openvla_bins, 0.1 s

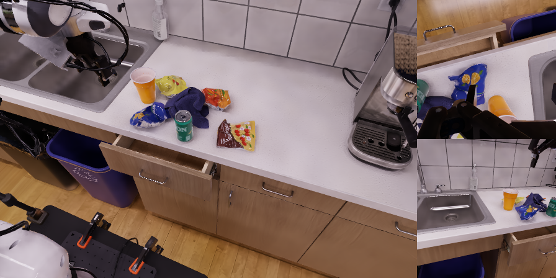R -318 -170 783, -5 52 85, -84 -48 25, 87. Camera 942, 0 -64 -77

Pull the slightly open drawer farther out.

134 133 128 128 127 127 255
